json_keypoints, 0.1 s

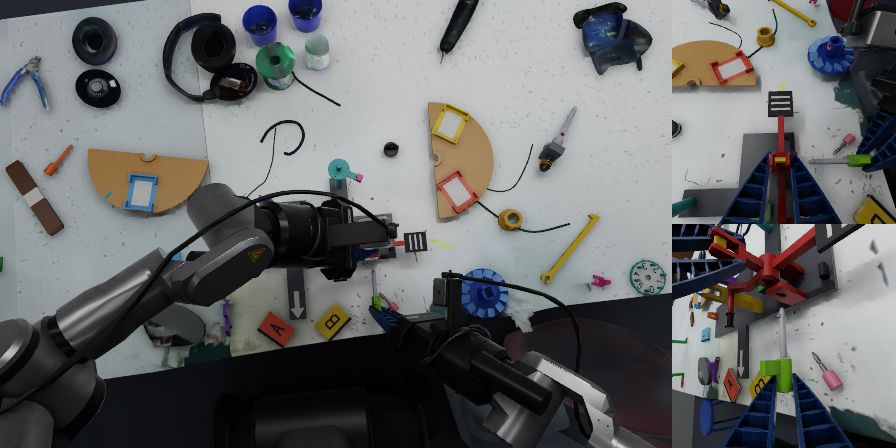R 220 -128 38, 49 60 -63, -2 -72 -69, 15. L 332 -125 92, -2 -70 -72, -100 3 0, 18. Camera 241 -57 859, 17 -2 -99, -11 -99 0
{"right": {"points": [161.0, -200.1, 114.6, 219.9, -115.7, 50.5, 219.2, -140.6, 26.5]}, "left": {"points": [334.3, -41.6, 177.8, 313.1, -124.9, 91.9, 350.9, -126.0, 92.0]}}

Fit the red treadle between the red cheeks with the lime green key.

{"right": {"points": [161.0, -200.3, 114.5, 219.6, -121.0, 45.4, 219.3, -135.4, 31.5]}, "left": {"points": [334.6, -41.4, 173.7, 320.2, -125.0, 87.9, 343.9, -125.6, 87.8]}}
